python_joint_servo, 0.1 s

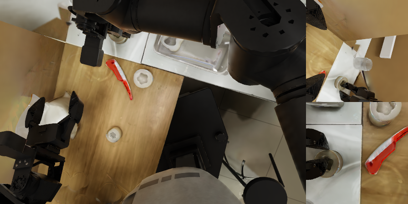R joints -73 -7 93 -58 16 -1 74, 497 15 44, 0 1 -100, 57 82 1, 18. L joints 24 23 19 -158 62 73 32, 367 221 197, 79 -13 -60, -17 -99 -1, 92. Camera 281 -103 700, -6 15 -99, -35 -93 -12
right.servo_j([-1.271, -0.124, 1.623, -1.017, 0.275, -0.022, 1.292])
right.gripper.move(0.018)
left.servo_j([0.425, 0.410, 0.329, -2.762, 1.086, 1.282, 0.556])
left.gripper.move(0.092)

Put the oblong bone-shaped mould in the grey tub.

right.servo_j([-1.279, -0.134, 1.617, -1.042, 0.273, -0.011, 1.307])
right.gripper.move(0.000)
